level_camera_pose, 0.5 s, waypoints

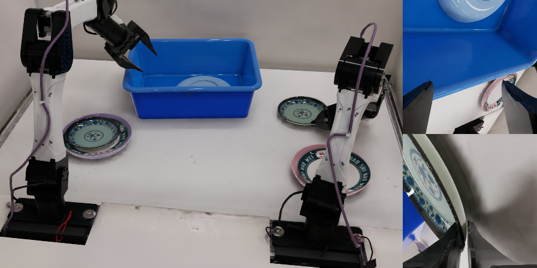R 334 874 1209, -37 66 65, 31 75 -58, 5. L -160 709 1283, 55 76 36, 67 -65 35, 61. Camera 891, 0 60 80, 100 0 0
R583719552463566565531575442005 L460677571555576536567435535061

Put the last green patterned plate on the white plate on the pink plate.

R586709547465567565532574441000 L460677571555576536567435534060
